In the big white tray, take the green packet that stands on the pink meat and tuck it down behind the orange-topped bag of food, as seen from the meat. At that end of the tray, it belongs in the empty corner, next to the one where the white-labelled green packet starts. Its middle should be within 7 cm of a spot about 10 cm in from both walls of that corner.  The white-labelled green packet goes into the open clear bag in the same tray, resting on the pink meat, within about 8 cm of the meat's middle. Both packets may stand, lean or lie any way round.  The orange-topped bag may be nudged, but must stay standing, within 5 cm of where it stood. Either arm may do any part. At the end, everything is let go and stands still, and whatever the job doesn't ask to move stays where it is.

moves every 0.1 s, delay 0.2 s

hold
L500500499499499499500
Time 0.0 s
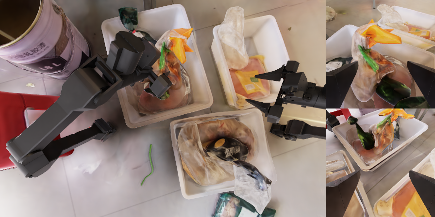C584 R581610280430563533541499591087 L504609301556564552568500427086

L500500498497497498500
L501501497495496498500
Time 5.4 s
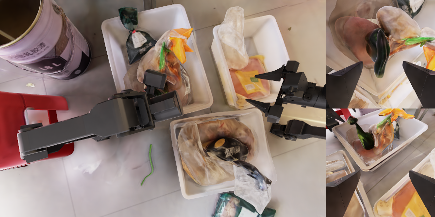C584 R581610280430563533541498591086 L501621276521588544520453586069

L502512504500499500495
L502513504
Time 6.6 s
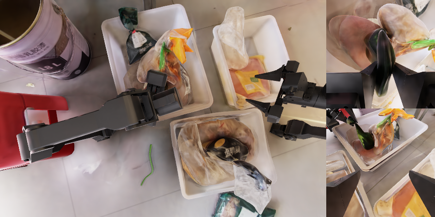C584 R581610280430563533541498591086 L502628279520588544520453586020

L494490497499500497490
L494486496499500495490
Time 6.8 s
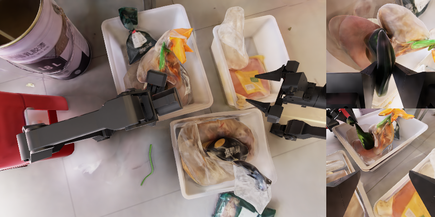C584 R581610280430563533541498591086 L502628279520588543520453586020

L495487497499500495490
L495487498500500496490
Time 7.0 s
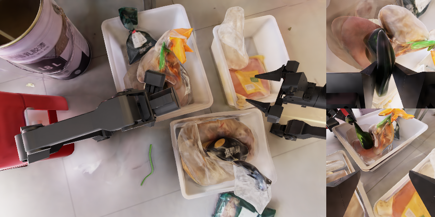C584 R581610280430563533541498591086 L500625278523588542519454587020

L495486498500500496490
L493485497500500495490
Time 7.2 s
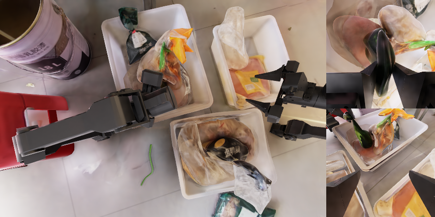C584 R581610280430563533541498591086 L500624278524587542518454587020

L494487498500501495490
L494488498500501496490
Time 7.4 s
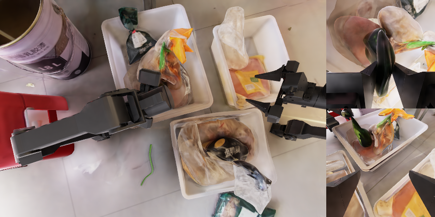C584 R581610280430563533541498591086 L498621277527587542516453587020

L494487498500502496490
L493485498500502496490
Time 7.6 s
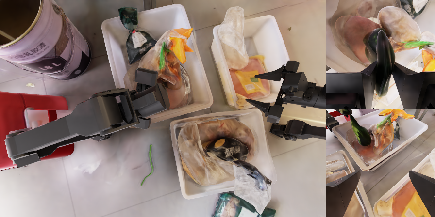C584 R581610280430563533541498591086 L497619277529586541515453587020

L494487498500501496490
L494487499501501496490
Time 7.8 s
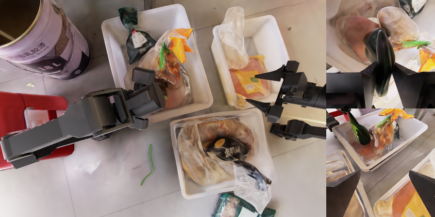C584 R581610280430563533541498591086 L495616276532586540515453587019

L494487499501502496490
L493485498501503496490
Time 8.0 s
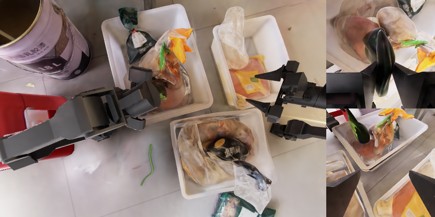C584 R581610280430563533541498591086 L494614276534585540515453587019

L494487498501503497490
L494487498501502497490
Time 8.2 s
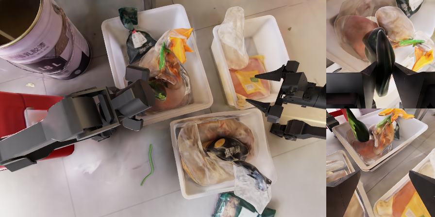C584 R581610280430563533541498591086 L493611275537584540515452586019

L493486498502503497490
L493485498502503496490
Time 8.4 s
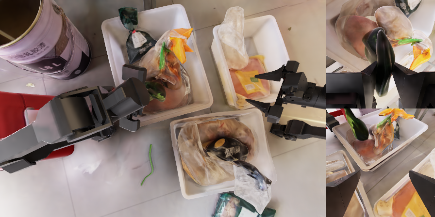C584 R581610280430563533541498591086 L491609275539583540516452586019

L494487499502503497490
L494487499502503497490
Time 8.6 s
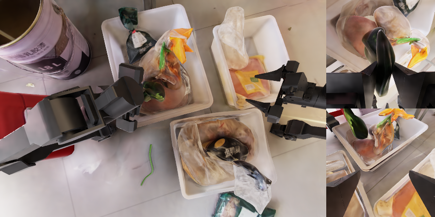C584 R581610280430563533541498591086 L490607274542582540517450585019

L493487499502504498490
L492485499503504497490
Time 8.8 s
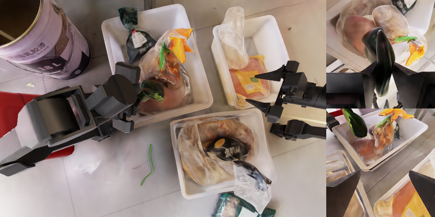C584 R581610280430563533541498591086 L489605274543581540518449584019

L493487498503503497490
L493487498503503498490
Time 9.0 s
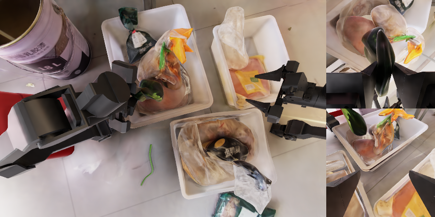C584 R581610280430563533541498591086 L487603274545580539519448583019

L493486498504504498490
L492485499504505498490
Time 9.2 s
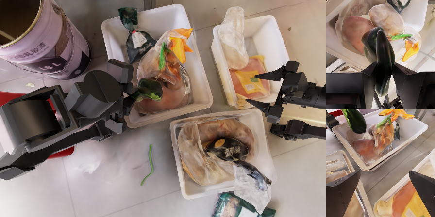C584 R581610280430563533541498591086 L486600274547579540520446582019

L494487499503504498490
L496492499502502498490
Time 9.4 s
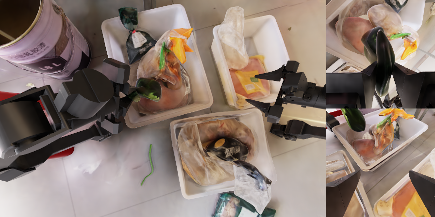C584 R581610280430563533541498591086 L484597273549577541523444580019

L499496499
hold
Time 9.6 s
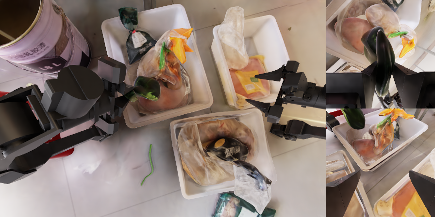C584 R581610280430563533541498591086 L483596273551576540524443578019

hold
hold
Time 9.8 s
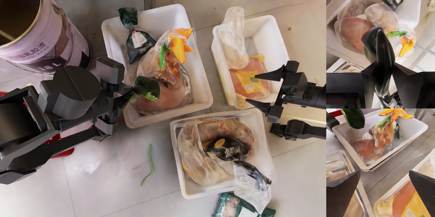C584 R581610280430563533541498591086 L483596273551576540524443578019

L502495507502498500490
L504483523505494499490
L505468546510489499490
